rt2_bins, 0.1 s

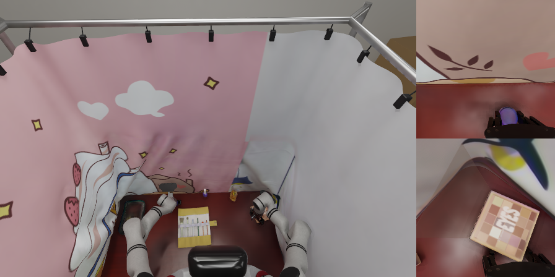R 386 -274 15, 10 -12 -99, -76 -65 0, 60. L 498 225 29, 38 0 -92, -1 -100 0, 34. Camera -56 33 1316, 64 -2 -77, -3 -100 0

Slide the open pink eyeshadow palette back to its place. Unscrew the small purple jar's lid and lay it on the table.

0 128 128 128 128 128 128 12 128 128 128 128 128 128 157
